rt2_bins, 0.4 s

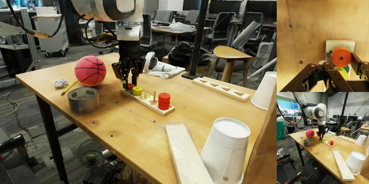R 571 54 36, 0 0 -100, 100 -4 0, 35. Camera 148 -384 305, 65 61 -44, 69 -72 2

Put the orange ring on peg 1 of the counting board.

0 128 128 128 128 128 128 255
